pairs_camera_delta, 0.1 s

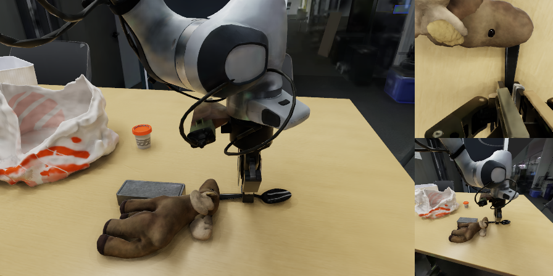R 78 109 534, 2 89 45, 4 -45 89, 15. Camera 352, -2 -89 -45

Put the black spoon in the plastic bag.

position x=+5 y=+0 z=+0 rotation rx=-0.5 ry=+0.0 rz=+0.0 grip=-14
